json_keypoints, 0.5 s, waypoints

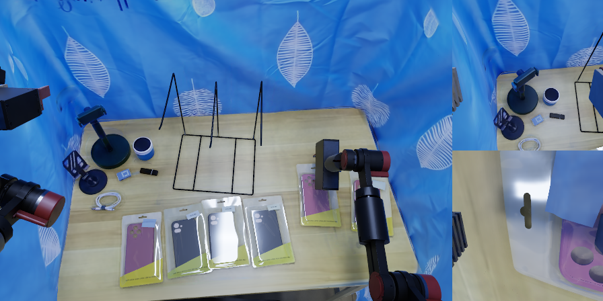R 584 -285 36, 41 0 -91, -91 1 -41, 70. L 465 373 516, 79 0 -61, 0 -100 0, 70. Camera 62 -16 1005, 51 2 -86, 4 -100 0
{"right": {"points": [535.1, -284.8, 145.6, 625.3, -285.3, 54.5, 543.2, -284.1, 17.7]}, "left": {"points": [370.4, 373.0, 589.7, 465.2, 328.0, 516.1, 465.5, 418.0, 516.4]}}

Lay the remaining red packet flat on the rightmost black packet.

{"right": {"points": [509.5, -285.9, 145.7, 599.6, -286.3, 54.6, 517.4, -285.2, 17.8]}}
